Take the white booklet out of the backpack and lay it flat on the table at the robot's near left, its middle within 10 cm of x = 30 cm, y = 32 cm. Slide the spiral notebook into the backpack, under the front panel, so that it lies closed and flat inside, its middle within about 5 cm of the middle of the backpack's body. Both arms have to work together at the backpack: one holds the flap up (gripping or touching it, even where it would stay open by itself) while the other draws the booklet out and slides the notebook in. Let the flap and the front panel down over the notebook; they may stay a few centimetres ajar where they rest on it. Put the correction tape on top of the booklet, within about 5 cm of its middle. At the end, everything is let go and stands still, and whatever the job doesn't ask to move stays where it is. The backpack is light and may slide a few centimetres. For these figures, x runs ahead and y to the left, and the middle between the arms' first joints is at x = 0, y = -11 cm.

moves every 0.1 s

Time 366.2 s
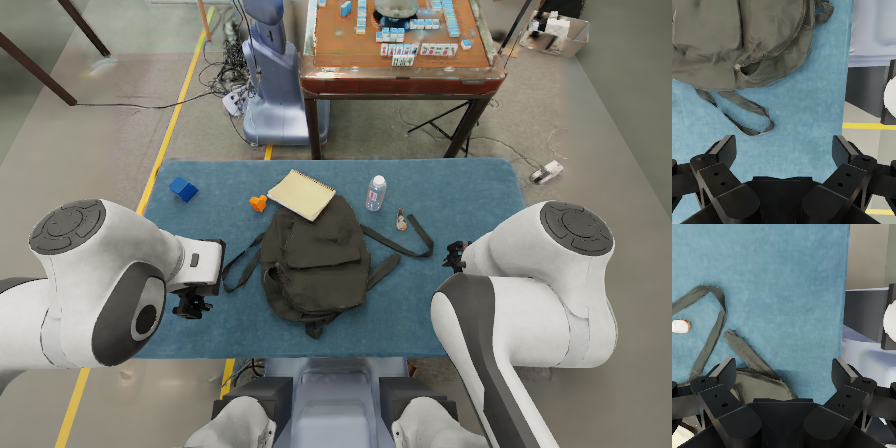C567 R560650275498600500497500400085e557564157 L431647276500600500501500400085e432564158

R491507502502494503500
R482514504504487505500
R473521506506481508500
R466528505506477511500
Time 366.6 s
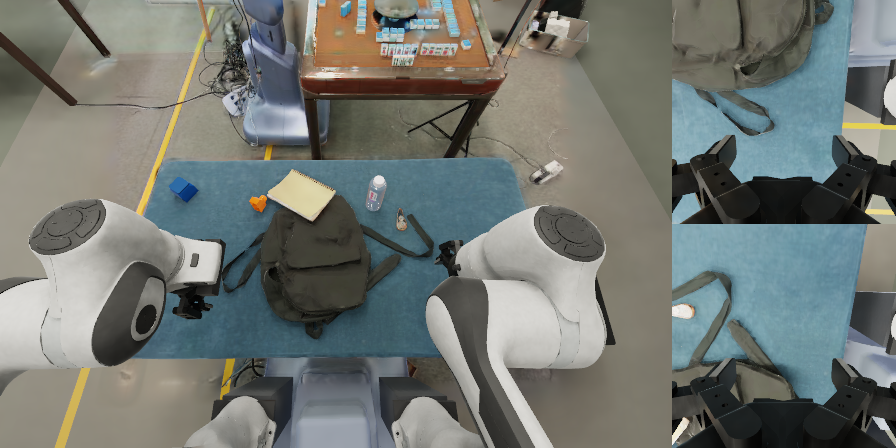C567 R556652277495600504508504400085e559563157 L431647276500600500501500400085e432564158

R463531505506476512500
R463531505506475513500
R463531506506475512500
R464532507506475512500
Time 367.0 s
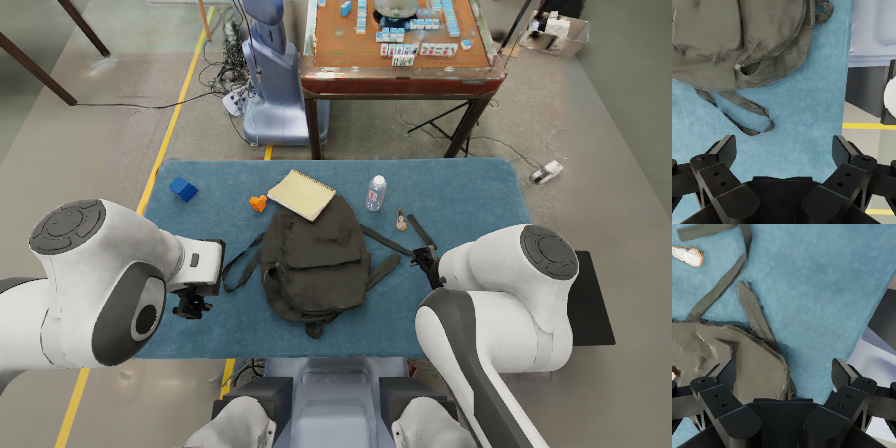C567 R546659278482598508531514406085e565563159 L431647276500600500501500400085e432564158

R464532508506475512500
R464533508506475512500
R465533508506476511500
R465533508506476511500
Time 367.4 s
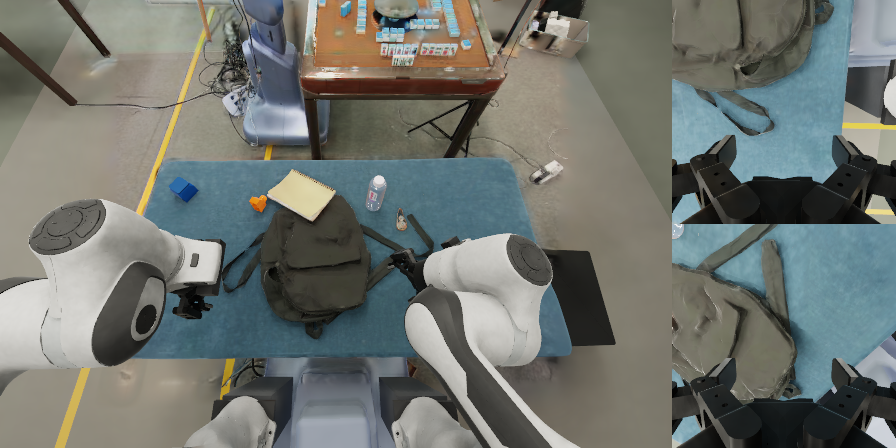C567 R535667280469595510551525418085e571561166 L431647276500600500501500400085e432564158

R466533508506476510500
R466533508506475510500
R469534508506475510500
R471535508506476509500
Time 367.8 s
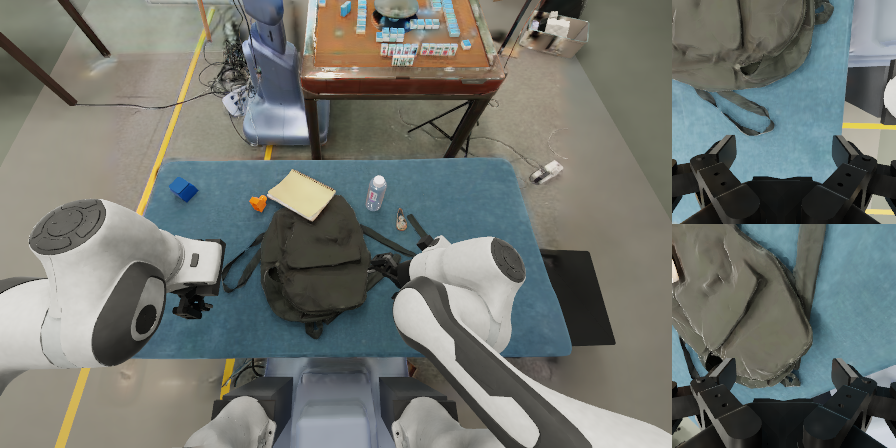C567 R525674281456589507566538435085e575559178 L431647276500600500501500400085e432564158

R476536508506476509500
R479537508506476508500
R484538508507476508500
R488540508507476507500
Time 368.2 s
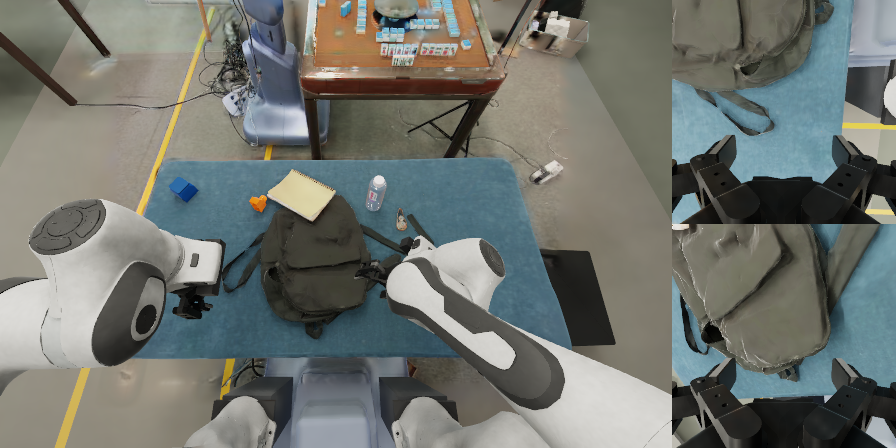C567 R518683281444583501574551456085e574557192 L431647276500600500501500400085e432564158

R495542506507476506500
R499544504507476506500
R501534504504482504500
R504532504504484503500
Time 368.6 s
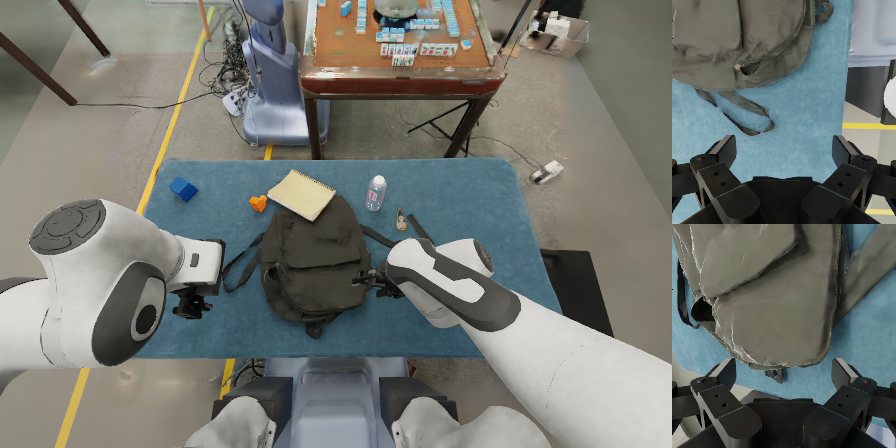C567 R517692280438578495577559476085e565557205 L431647276500600500501500400085e432564158

R504529504504485503500
R503527502504485504500
R503524502503488502500
R504523502502490501500
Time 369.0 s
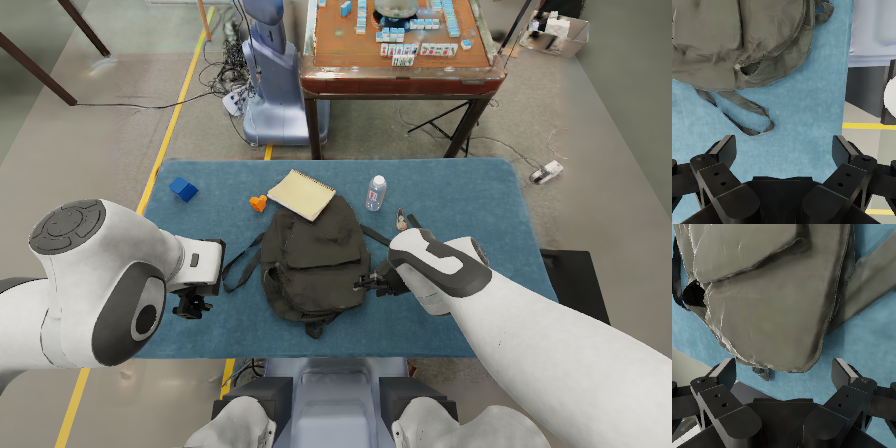C567 R518698280436576490577563489085e556558213 L431647276500600500501500400085e432564158

R503520502502492501500
R502518502502492502500
R503517501502493502500
R504517501501493502500
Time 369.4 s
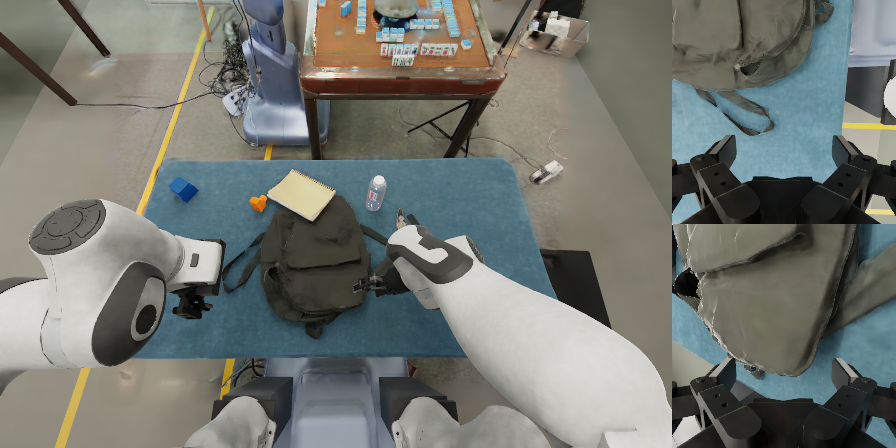C567 R518702279435575486576565496085e550559217 L431647276500600500501500400085e432564158

R505517501501494503500
R504515502501495502500
R503513503501496501500
R502510503
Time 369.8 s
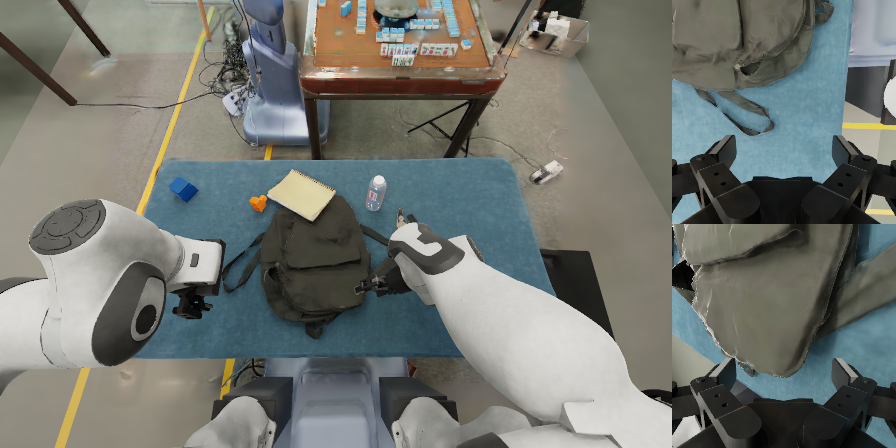C567 R519704279435574484575566500085e547561220 L431647276500600500501500400085e432564158

R500507502
R499506502
R499506501
R500506501
